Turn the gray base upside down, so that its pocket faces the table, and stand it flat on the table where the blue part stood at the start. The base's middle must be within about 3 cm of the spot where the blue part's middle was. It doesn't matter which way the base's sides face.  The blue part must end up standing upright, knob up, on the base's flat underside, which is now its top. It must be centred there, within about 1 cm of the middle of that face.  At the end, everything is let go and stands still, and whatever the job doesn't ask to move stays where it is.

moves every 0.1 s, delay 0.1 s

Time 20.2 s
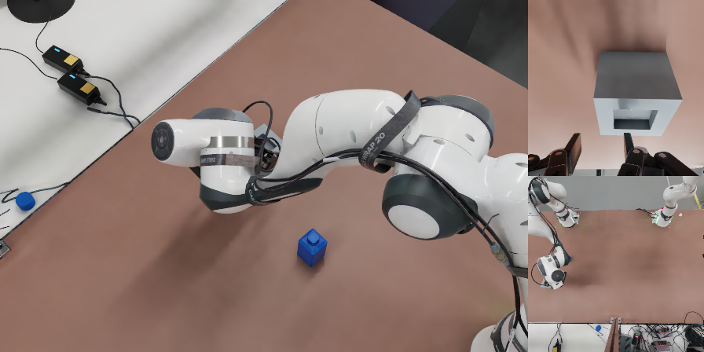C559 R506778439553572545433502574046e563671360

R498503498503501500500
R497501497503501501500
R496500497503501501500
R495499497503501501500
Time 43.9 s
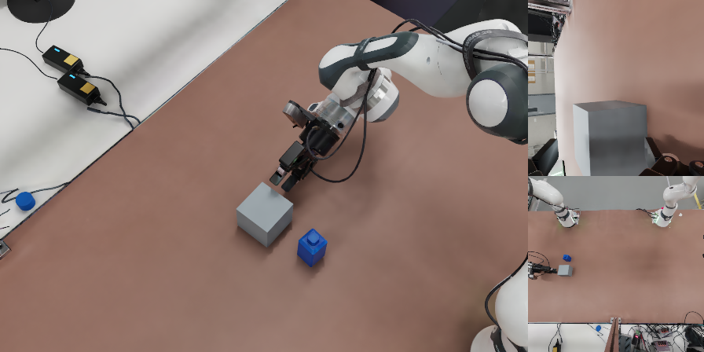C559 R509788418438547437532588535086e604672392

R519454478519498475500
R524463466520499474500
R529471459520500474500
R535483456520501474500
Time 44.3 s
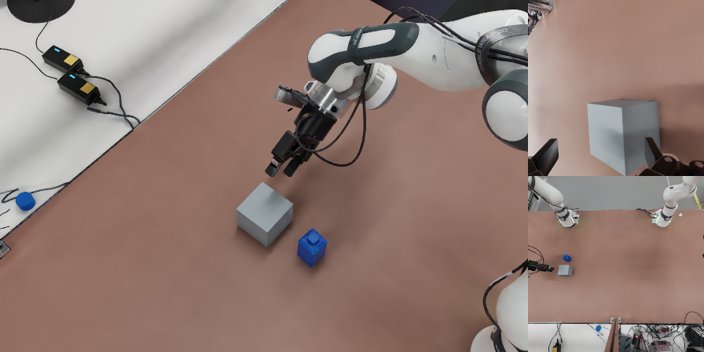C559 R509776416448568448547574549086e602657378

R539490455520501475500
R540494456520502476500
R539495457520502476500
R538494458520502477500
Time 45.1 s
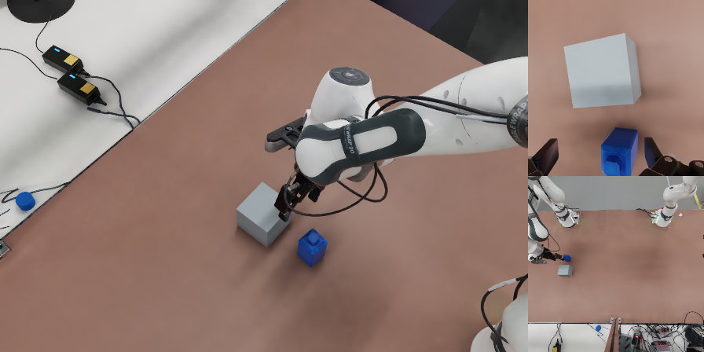C559 R520775395483597482571525566086e602639346

R526495478512502488500
R525498484510502490500
R523501488509502491500
R520501488508502492500
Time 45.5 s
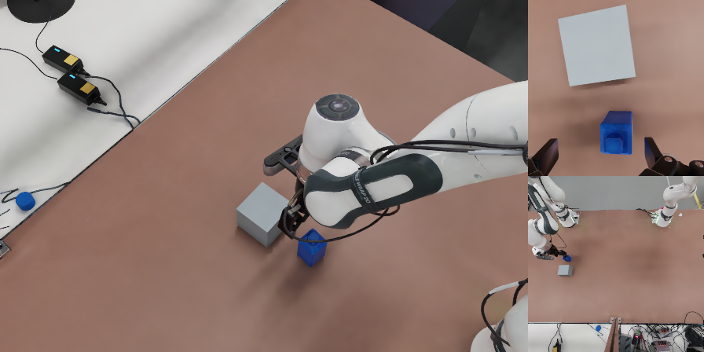C559 R524776388493599492573510567086e604637339

R518499490508501493500
R515499493506501494500
R514499496505501496500
R513500498504501497500
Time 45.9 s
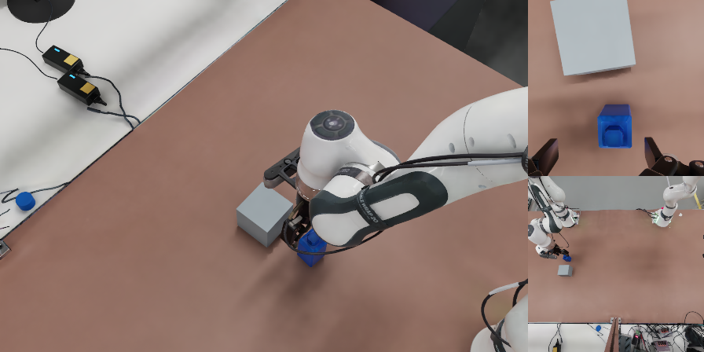C559 R526778385497600496574505567086e604637338

R512502500504501497500
R512501500504501497500
R511499500503501497500
R509498500503501497500
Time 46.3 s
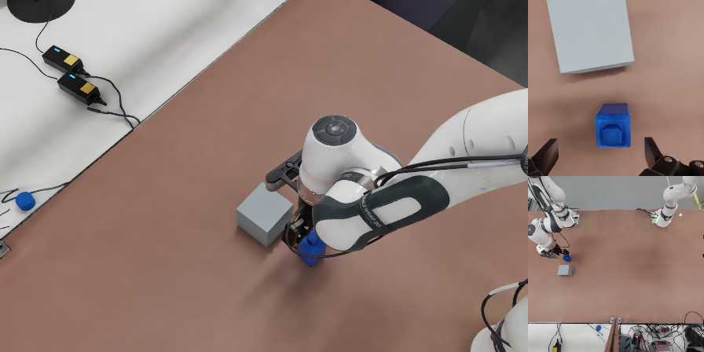C559 R527780385497600497574504567086e604637338

R509497500503501497500
R508497500503500497500
R509497500503500497500
R508497499502500497500
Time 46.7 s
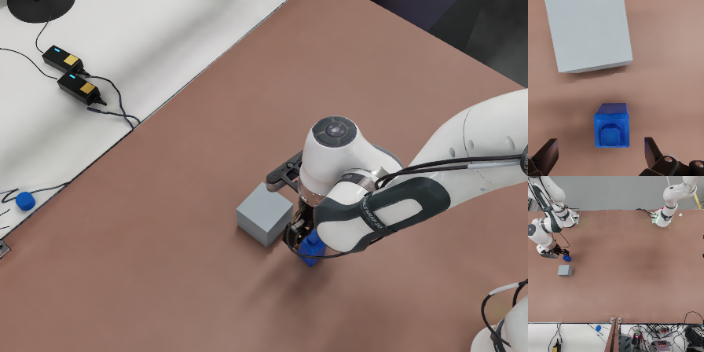C559 R527780385498600498574503567086e604637338

R507496499
R505496500
R505495501
R504496501
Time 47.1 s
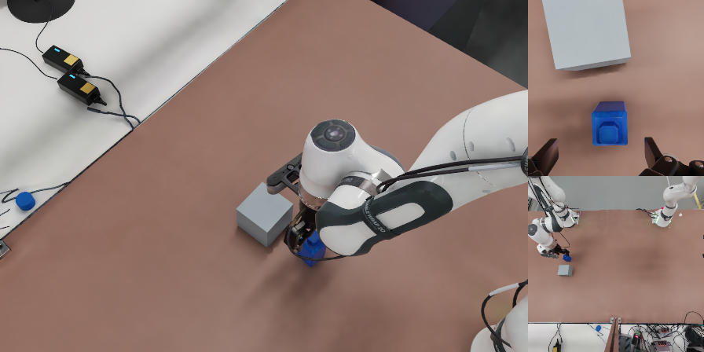C559 R528780385499600499574501567086e604637338

R503497500
R501499500
R500500499
hold
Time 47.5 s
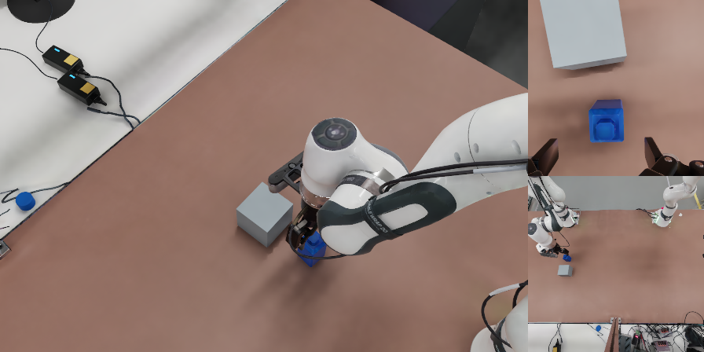C559 R529779385500600500574500567086e605637336

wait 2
R498507502
R497512503
R496524504500499500485
R493535504499498501485
R491541502498498502486
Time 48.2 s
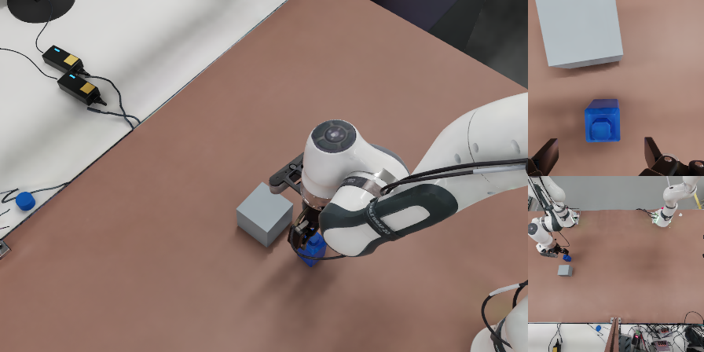C559 R530780385502600502574498567079e604637338

R490544501497499502500
R490538501497500502500
R489530501
R488520501
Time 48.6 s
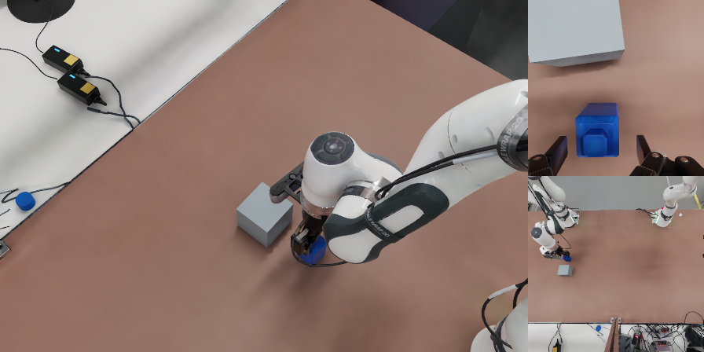C559 R531790386502600501573498568072e600639345

R488512502
R488508503
R488507503
R489507503499500502460
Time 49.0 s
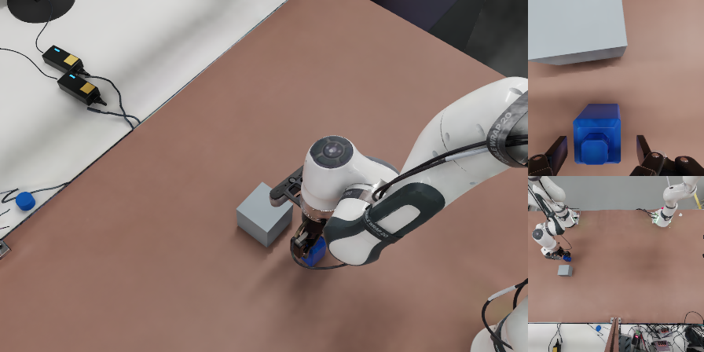C559 R530792385502600500573499568072e599640347

R489508503499500502460
R491508502499500501460
R493508501499501501460
R495507500499500500460
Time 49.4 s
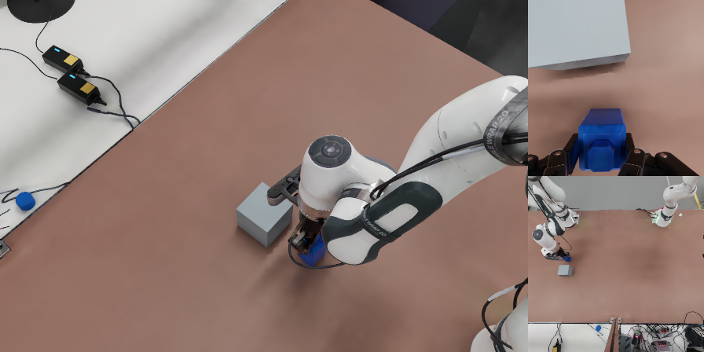C559 R529792386500600500573499568047e598641348

R496507500499500500460
R497497500499500500460
R497488499
R497466499
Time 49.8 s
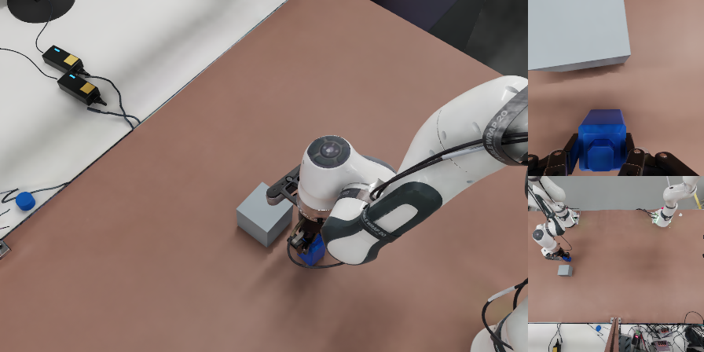C559 R528792386500600501573499568047e598641347

R499444498
R498425500
R498411503
R502429501
